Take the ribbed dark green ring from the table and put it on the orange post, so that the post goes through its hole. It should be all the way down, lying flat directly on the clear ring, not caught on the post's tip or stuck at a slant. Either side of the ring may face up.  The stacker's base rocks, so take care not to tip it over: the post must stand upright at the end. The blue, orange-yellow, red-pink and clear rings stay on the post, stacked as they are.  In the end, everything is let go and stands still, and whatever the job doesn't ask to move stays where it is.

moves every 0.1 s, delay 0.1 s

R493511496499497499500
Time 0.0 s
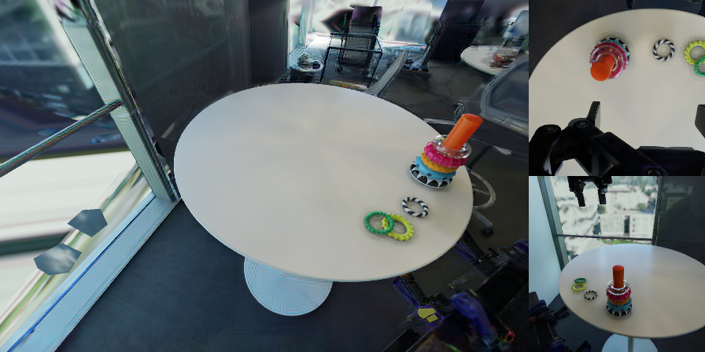C546 R610520343506599509426510433087e657453228

R486523492498494499500
R479533489497492498500
R475539488497490498500
R473541488496489499500
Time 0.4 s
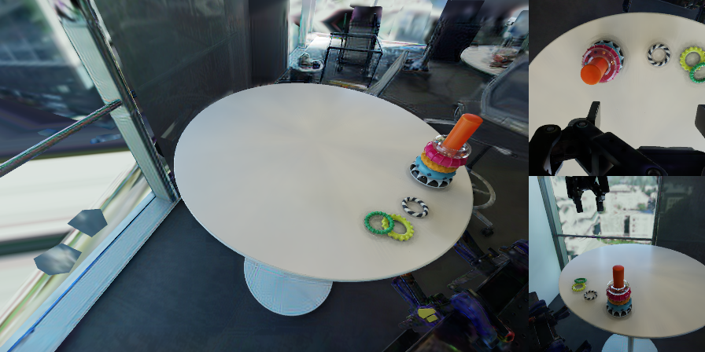C546 R607526340508600506430510430087e657452229

R480530492497491500500
R480529492498491500500
R479531492498491500500
R475536489497490500500
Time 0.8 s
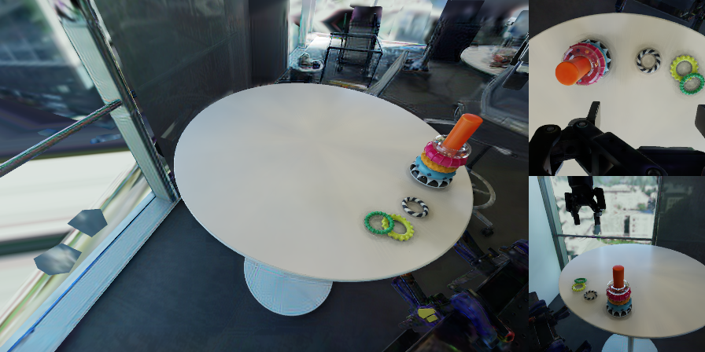C546 R601536337510599503436509423087e656452232

R480528491498492500500
R479530492497492500500
R478532492497491500500
R475537490497490499500
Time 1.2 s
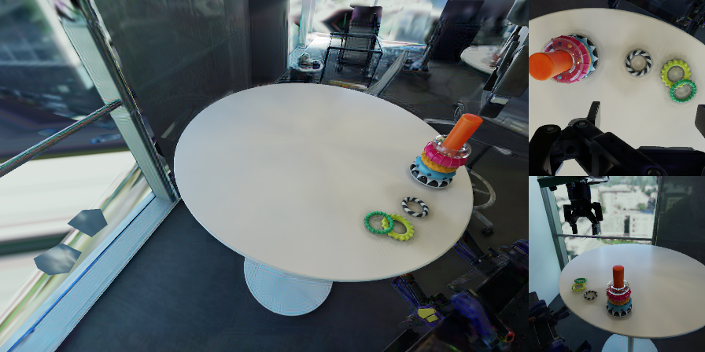C546 R596546333512599501443508418087e653451235

R480529492498492500500
R479530492497491500500
R479532492497491500500
R476537490497490499500
